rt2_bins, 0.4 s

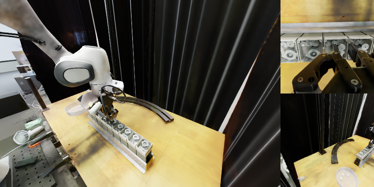R 439 -131 129, 0 0 -100, -4 100 0, 27. Camera 250 -518 501, 65 58 -48, 66 -75 -2

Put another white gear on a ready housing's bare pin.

0 127 143 151 128 128 127 178
